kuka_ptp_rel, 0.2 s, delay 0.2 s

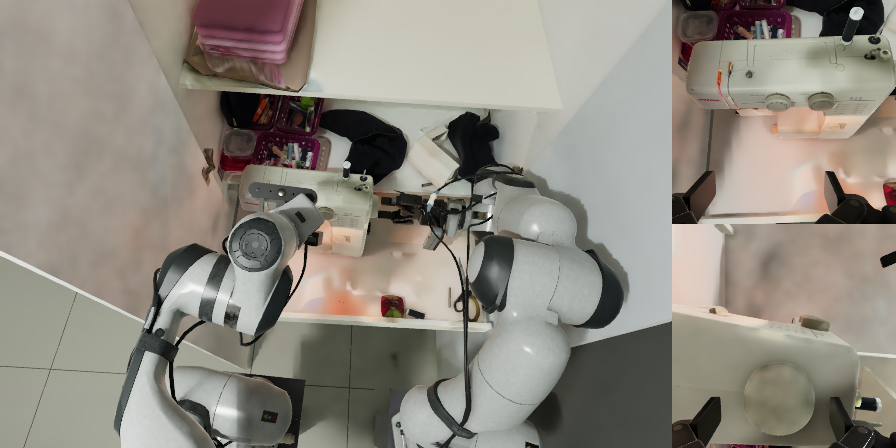R joints -11 28 0 -122 80 87 115, 521 -53 202, 1 100 -2, -6 2 100, 89. L joints -7 -62 -8 -160 0 123 -12, 345 156 378, 45 2 -89, -1 -100 -3, 90. Camera 7 35 1168, 42 2 -91, 9 -100 2

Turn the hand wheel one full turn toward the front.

R: PTP_REL {A1 0.11, A2 -0.07, A3 -0.08, A4 0.02, A5 -0.01, A6 0.09, A7 0.07}
R: GRIP(89.6)
